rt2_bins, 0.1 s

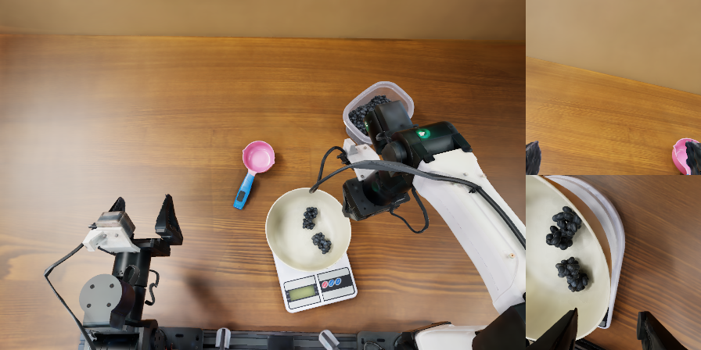R 255 -137 143, -10 20 -97, 35 -91 -22, 34. L 245 248 188, 100 -1 -10, 1 -97 23, 88. Camera 71 33 827, 34 1 -94, 2 -100 0

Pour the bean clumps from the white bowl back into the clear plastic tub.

0 129 130 122 128 127 128 155 128 128 128 128 128 128 0
